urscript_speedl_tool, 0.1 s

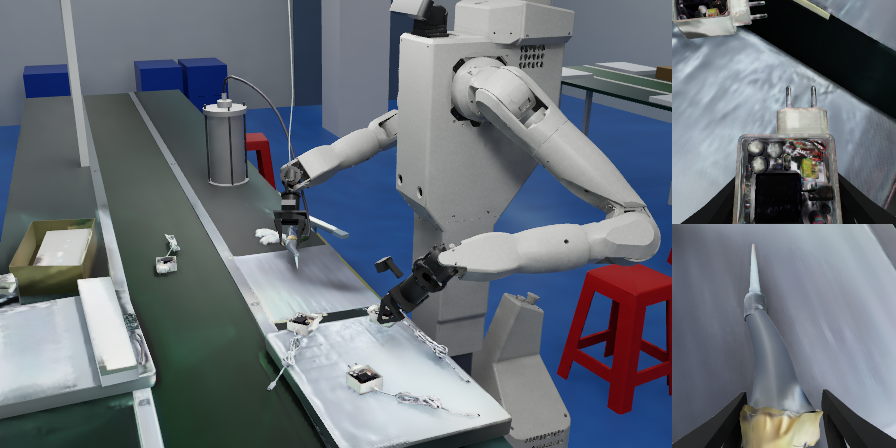R -144 833 2130, 0 79 -62, -100 0 0, 50. L 123 798 1567, -52 77 37, 58 0 82, 59. Camera 893, 0 34 94, 100 0 0

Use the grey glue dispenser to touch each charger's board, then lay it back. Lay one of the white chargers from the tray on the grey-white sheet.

speedl(in_tool([-0.044, 0.026, -0.140, -0.03, -0.23, 0.03]), a=5) # right
rq_move(231) # right
speedl(in_tool([0.192, 0.114, 0.194, -0.30, -0.01, 0.30]), a=5) # left
rq_move(121) # left
